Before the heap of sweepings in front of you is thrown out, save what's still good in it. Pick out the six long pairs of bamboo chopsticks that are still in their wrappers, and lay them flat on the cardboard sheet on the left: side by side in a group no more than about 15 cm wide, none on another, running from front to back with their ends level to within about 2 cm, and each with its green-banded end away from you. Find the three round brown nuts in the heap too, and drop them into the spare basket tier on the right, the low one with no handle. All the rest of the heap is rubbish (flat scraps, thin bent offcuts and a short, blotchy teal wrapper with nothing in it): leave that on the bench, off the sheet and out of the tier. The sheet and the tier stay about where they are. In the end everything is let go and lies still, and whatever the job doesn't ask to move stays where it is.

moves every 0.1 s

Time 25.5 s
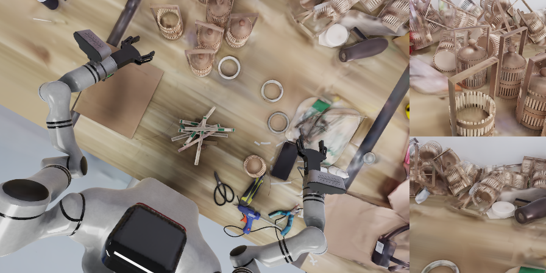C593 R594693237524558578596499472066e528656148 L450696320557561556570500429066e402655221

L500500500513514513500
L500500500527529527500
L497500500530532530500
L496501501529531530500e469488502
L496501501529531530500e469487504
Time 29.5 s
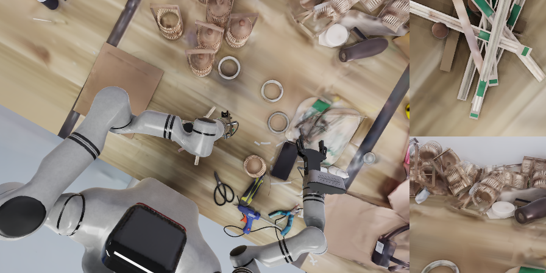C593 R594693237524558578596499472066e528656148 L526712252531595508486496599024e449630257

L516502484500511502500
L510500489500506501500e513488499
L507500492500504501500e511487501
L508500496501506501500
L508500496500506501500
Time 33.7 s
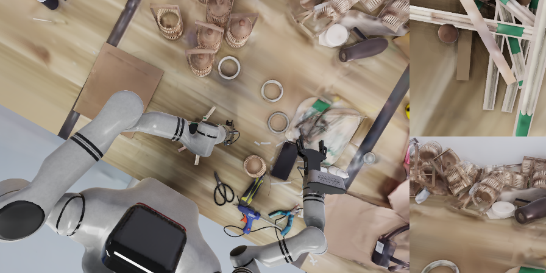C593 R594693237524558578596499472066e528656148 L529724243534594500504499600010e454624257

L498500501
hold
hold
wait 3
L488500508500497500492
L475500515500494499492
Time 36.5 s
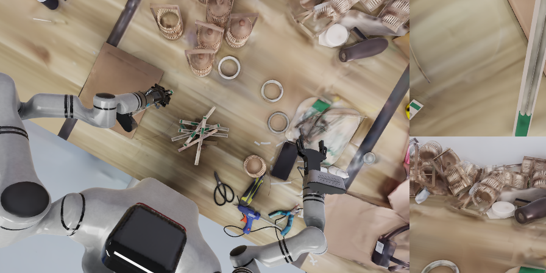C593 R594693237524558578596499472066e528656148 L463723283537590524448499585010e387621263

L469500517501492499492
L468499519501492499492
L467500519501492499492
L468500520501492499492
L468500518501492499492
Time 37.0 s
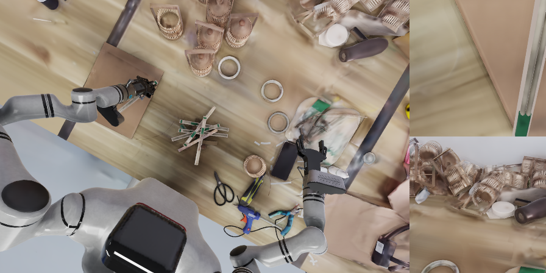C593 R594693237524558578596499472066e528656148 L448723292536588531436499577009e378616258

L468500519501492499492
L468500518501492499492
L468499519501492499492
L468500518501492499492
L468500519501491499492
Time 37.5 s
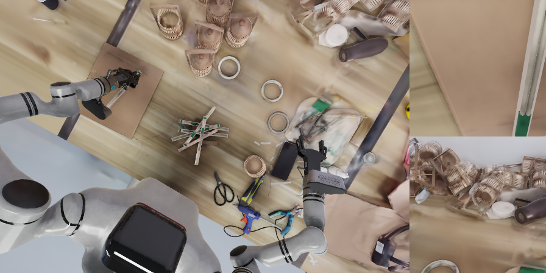C593 R594693237524558578596499472066e528656148 L432723302533587537426499567009e372612255

L469501518501492499492
L469501518501492499492
L470507517501492499492
L472512516501492500492
L481522510501492499492
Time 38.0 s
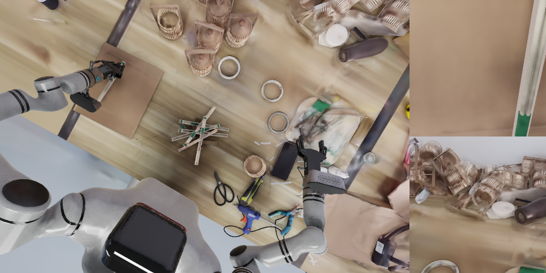C593 R594693237524558578596499472066e528656148 L416726312527586544417498556009e370612252

L490529506501492498492
L498529499500496499492
L503524497
L504514498
L505506500
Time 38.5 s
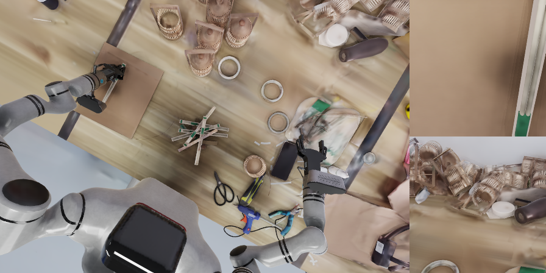C593 R594693237524558578596499472066e528656148 L414737312526585546414499551009e373622250

L504502501500500499515
L502501500500500499515
L502501500500500499511
hold
hold
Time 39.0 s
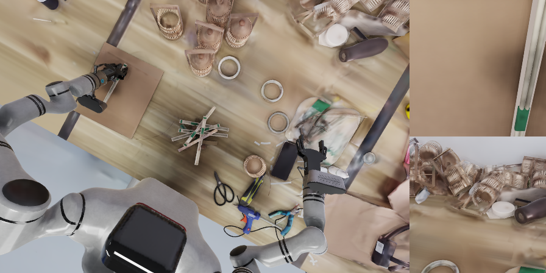C593 R594693237524558578596499472066e528656148 L414738312526585546414499551022e373622250

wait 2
L500487500
L500475500
L499460501
L498451499
L497468500
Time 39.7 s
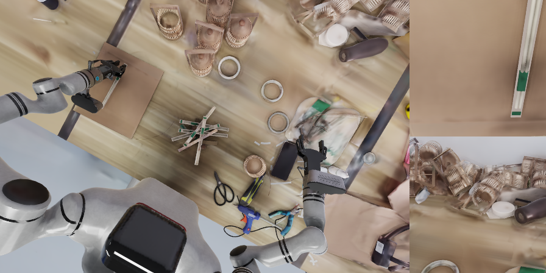C593 R594693237524558578596499472066e528656148 L418721311528585545414500552022e368612250

L492491501
L496500499
hold
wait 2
L499500500494480490500
L499500500487460479500
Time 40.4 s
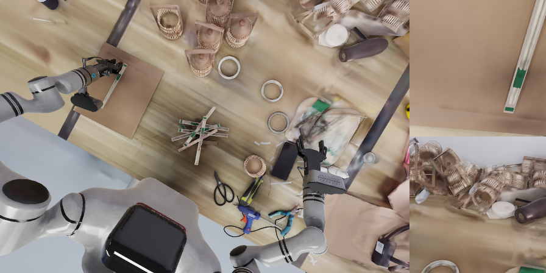C593 R594693237524558578596499472066e528656148 L416720312526585546406512532022e367611248

L501502497485454475500
L499503498486453475500
L507504486488467483500
L515504475489481492500
L521502474490485494500
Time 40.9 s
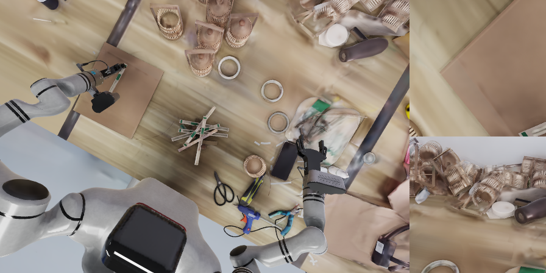C593 R594693237524558578596499472066e528656148 L420720306525587543415541466022e366619241

L521502476491485494500
L520502474491485495500
L521501475491484495500
L521501476492484495500
L521501476492484495500
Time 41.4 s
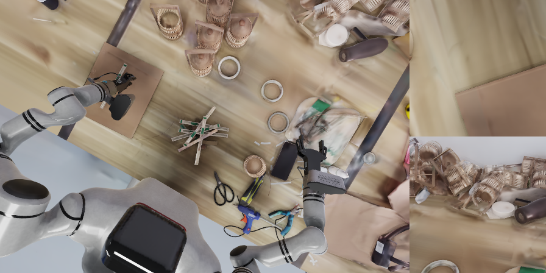C593 R594693237524558578596499472066e528656148 L430720294521591535435540436022e370629236

L521501475492484495500
L521501476492484496500
L522501476492484496500
L524500477493484496500
L524499477493484496500
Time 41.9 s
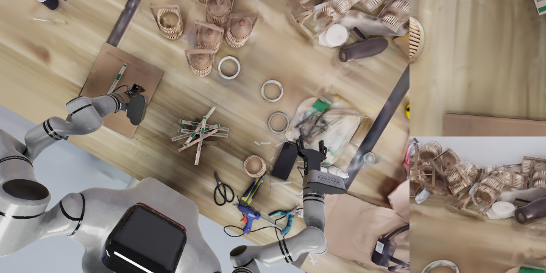C593 R594693237524558578596499472066e528656148 L439721281517595528462532413022e378640233

L524499477492484496500
L523500477492483497500
L523499476493483497500
L524499476493484497500
L524500476493484498500
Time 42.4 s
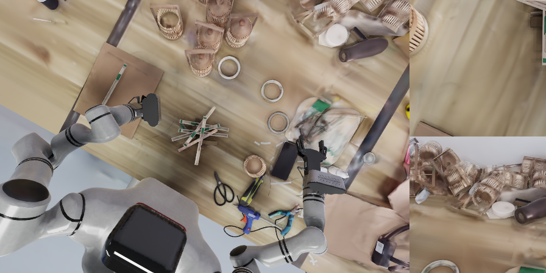C593 R594693237524558578596499472066e528656148 L449721269513597519494520402022e391649230

L524499476494483498500
L524499475493483498500
L524499475493483498500e523507504
L524499476494483499500e521504508
L521499478494485500500
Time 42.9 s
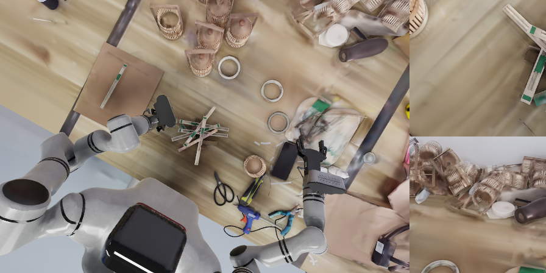C593 R594693237524558578596499472066e528656148 L460720257510599512528508404022e404654229

L522500477494484500500
L523500475494483500500
L523499475494483500500e523502502
L523499475494483500500e521500506
L521499477495484501500
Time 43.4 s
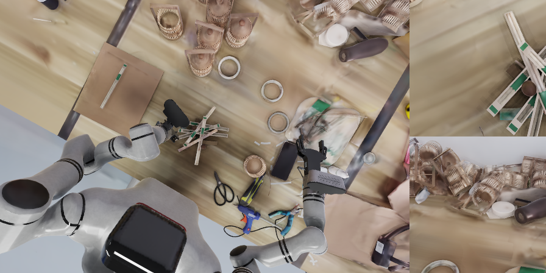C593 R594693237524558578596499472066e528656148 L470721244506600504559499419022e417656228

L522499475494483501500
L522499476494484501500
L521499477495484502500
L522499477496484502500e521491523
L522499477496485502500
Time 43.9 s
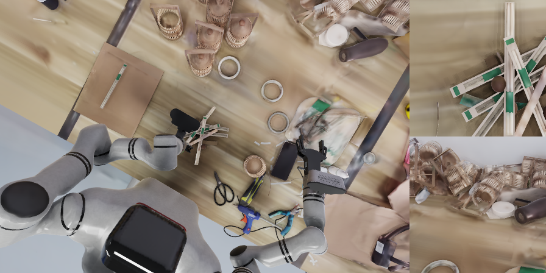C593 R594693237524558578596499472066e528656148 L480721231503600495584495445022e427653235

L520499479496485503500
L519499479496486503500e524487518
L518498482497489502500
L513499488498491502500
L508499492498495501500
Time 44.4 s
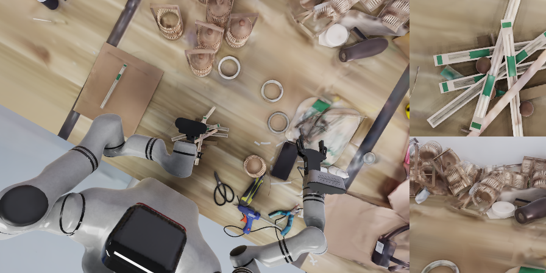C593 R594693237524558578596499472066e528656148 L487720223500599489594497467022e437648242

L507500493499497501500
L507500492499494501500e509492509
L507499492499495501500e509492509
L505500496499497501500
L505500496499497501500
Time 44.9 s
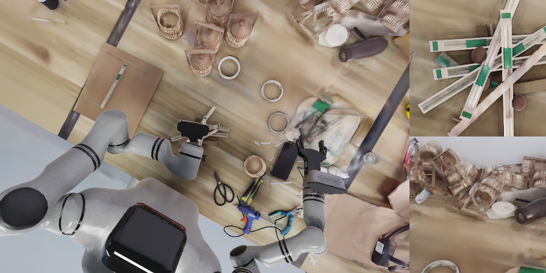C593 R594693237524558578596499472066e528656148 L490720219499599487597498475022e441645244

L505500494499496501500
L505500493499496500500e508491509
L505500494e508489512
L503499501
hold
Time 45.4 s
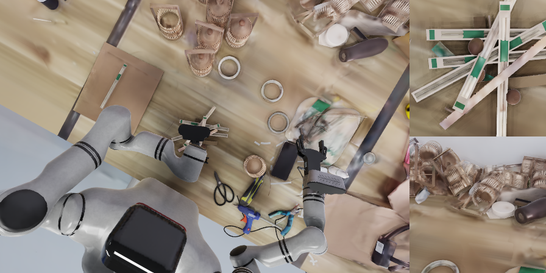C593 R594693237524558578596499472066e528656148 L492720217499599486598498480022e444642247

hold
hold
L501512504504499500500
L501523507508499499500
L502526504509500498500
L502526502508500498500e508496499
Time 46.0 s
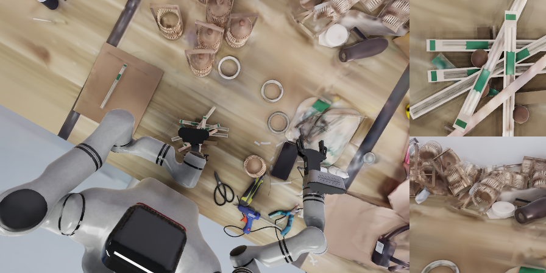C593 R594693237524558578596499472066e528656148 L492729219501600497598499481022e445643245

L503526502508500498500e515490503
L504526505509501498500
L503520503506501499500
L503513499
L503507499
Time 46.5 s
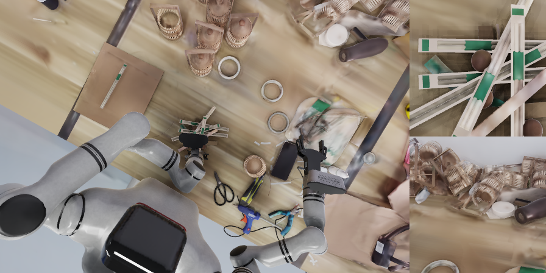C593 R594693237524558578596499472066e528656148 L493740221502600507598499481022e452637246

L502503499
L501501499500501500478
L500500499500501500478
L500500498499500500489
L500500498499500500492
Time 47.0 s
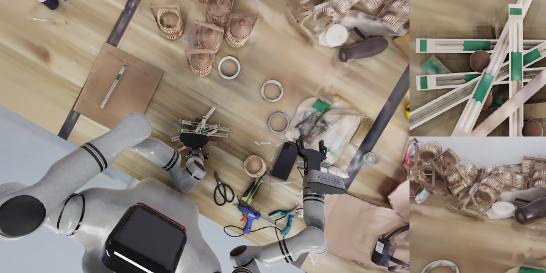C593 R594693237524558578596499472066e528656148 L493740221502600507598499481009e453637246

L501500499500500499492
L500500499500500500492
L500496500
L500491500
L501486500
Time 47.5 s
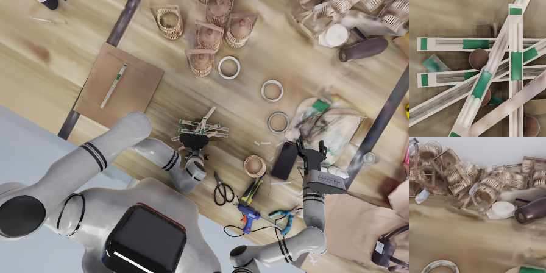C593 R594693237524558578596499472066e528656148 L493738220502600506598499481009e453636247

L500483501
L501480502500501499492
L502479502500502499492
L507482502500505500492
L512485500500509501492
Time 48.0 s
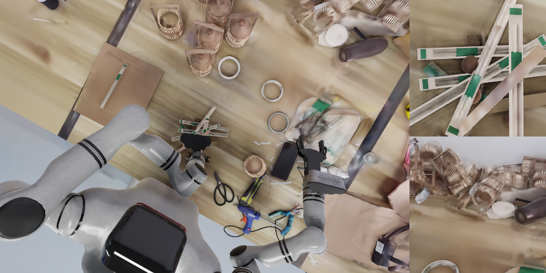C593 R594693237524558578596499472066e528656148 L495728220503600505597499474010e455632250

L516490499500511500492e517483500
L515495499500511500492e516483499
L514496500500510500492
L508497501500505500492
L506499498499504500492
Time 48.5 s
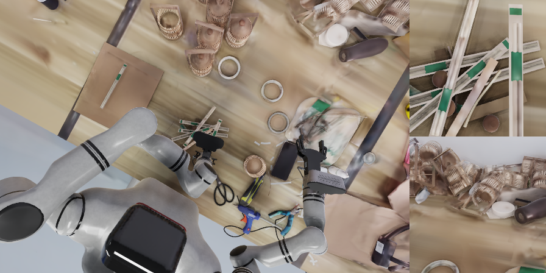C593 R594693237524558578596499472066e528656148 L501726220503600504591499459010e460626249

L507500498499506500492e509490498
L508500498500505500492e510488498
L508499501500505500492
L507500500500505500492
L507500498500505500492
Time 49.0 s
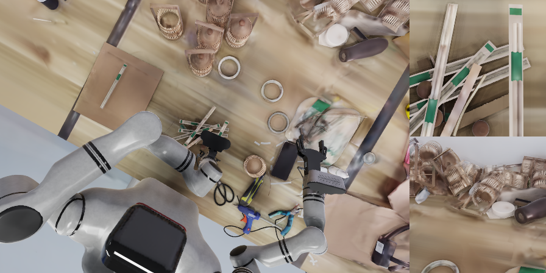C593 R594693237524558578596499472066e528656148 L504726219502600503587499451010e464623248

L505500497499504500492
L502500498e504493500
Le504493500
L501499502
hold
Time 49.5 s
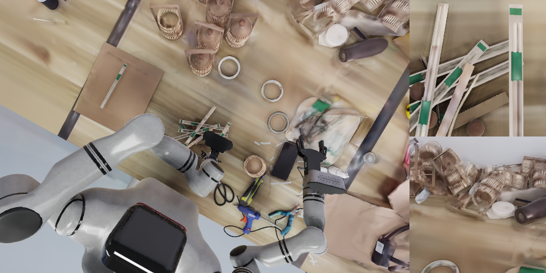C593 R594693237524558578596499472066e528656148 L505726218502600501586499449009e464621248

hold
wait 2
L488500507
L475500515
L470500521
L470499521
